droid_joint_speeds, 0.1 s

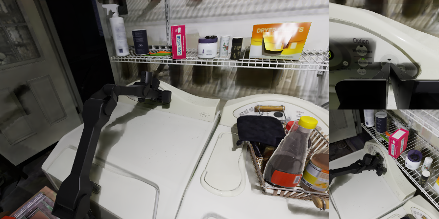R joints 8 134 109 -4 6 2, 654 80 96, 87 3 -49, 4 -100 1, 0. Camera -76 -383 507, 74 45 -51, 48 -87 -7

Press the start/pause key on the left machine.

[0.00, 0.07, 0.08, -0.01, 0.00, 0.00, 1.00]
